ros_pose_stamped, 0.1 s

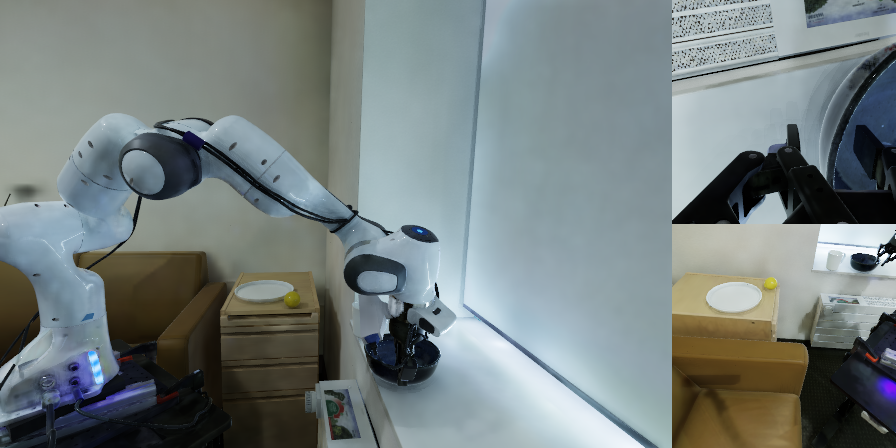R 436 -548 287, 21 18 -96, 79 54 27, 46. Camera -205 -846 709, 79 60 -13, 60 -80 1
pose: {position: {x: 0.4359, y: -0.5477, z: 0.2868}, orientation: {x: 0.460, y: 0.877, z: 0.129, w: 0.053}}
gripper: {position: 0.0456}

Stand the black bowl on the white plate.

pose: {position: {x: 0.4438, y: -0.5563, z: 0.2799}, orientation: {x: 0.459, y: 0.878, z: 0.121, w: 0.060}}
gripper: {position: 0.0462}
